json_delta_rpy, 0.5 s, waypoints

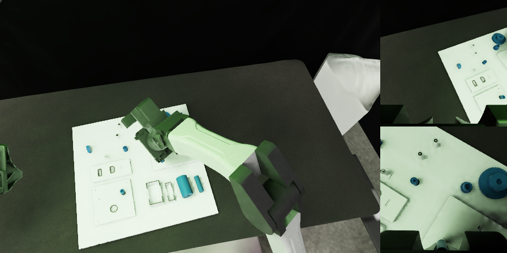R 385 14 49, 37 26 -89, 56 -83 -1, 13. L 326 349 207, 64 -25 -73, -34 -94 3, 35. Camera 14 -4 827, 50 -9 -86, -19 -98 0

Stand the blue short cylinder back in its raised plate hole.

{"right": {"position": {"x": -3.3, "y": -1.8, "z": -0.1}, "rotation": {"roll": 4.7, "pitch": -7.3, "yaw": -0.3}, "grip": 0.00}, "left": {"position": {"x": 0.2, "y": 0.1, "z": -0.4}, "rotation": {"roll": 0.6, "pitch": 0.2, "yaw": 0.1}, "grip": 0.46}}
